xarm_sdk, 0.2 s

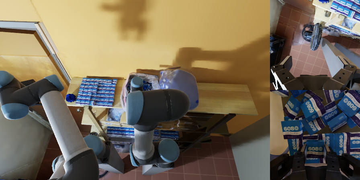R 377 -6 45, 0 5 -100, -6 -100 -5, 32. L 163 498 355, 3 0 -100, 33 -95 0, 85. Camera -151 -36 1126, 51 3 -86, 5 -100 0
right.set_servo_cartesian([376.8, -6.1, 45.3, -177.1, 0.2, -3.6])
right.set_gripper_position(319)
left.set_servo_cartesian([162.9, 498.3, 354.8, 179.7, -1.4, 19.0])
left.set_gripper_position(849)

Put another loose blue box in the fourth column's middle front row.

right.set_servo_cartesian([384.0, -6.1, 118.5, -177.1, 0.0, -3.6])
right.set_gripper_position(0)
left.set_servo_cartesian([163.0, 498.4, 354.8, 179.7, -1.4, 19.1])
